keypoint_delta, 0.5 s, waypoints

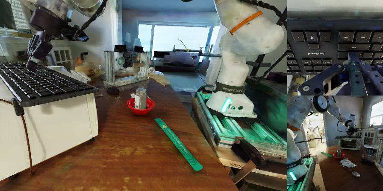R -349 82 370, -29 87 -40, 80 0 -60, 1. Camera 322, 2 40 91, 100 -6 0

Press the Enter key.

R495505499501498495494498501
